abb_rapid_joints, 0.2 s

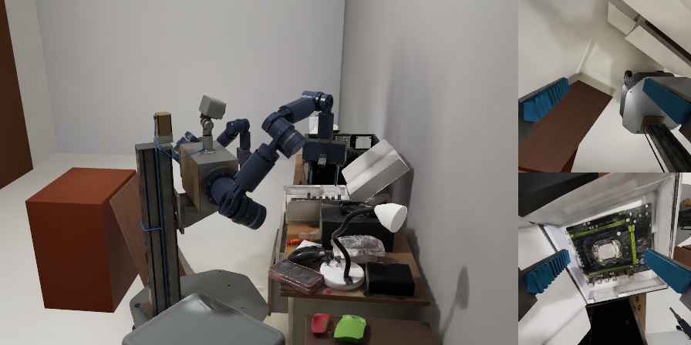R joints 56 76 131 63 148 -96 -22, 425 -345 154, 0 0 -100, -76 66 0, 92. L joints -136 -54 127 -131 -74 128 -73, 401 428 -107, 1 0 -100, 0 -100 0, 92. Torso joints 378. Base. Camera -459 -1841 817, 36 87 -34, 92 -38 0
T_ROB_R: MoveAbsJ [55.8,75.7,130.8,63.2,148.1,-95.8,-21.9], vmax, fine, tool0;
T_ROB_R: g_MoveTo 91.7;
T_ROB_L: MoveAbsJ [-136.2,-53.9,127.3,-131.0,-73.9,127.9,-72.5], vmax, fine, tool0;
T_ROB_L: g_MoveTo 91.6;
Set_torso [378.0];
Set_base [0.0,0.0,0.0];

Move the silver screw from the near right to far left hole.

T_ROB_R: g_MoveTo 91.6;
Set_base [7.8,-0.7,0.4];
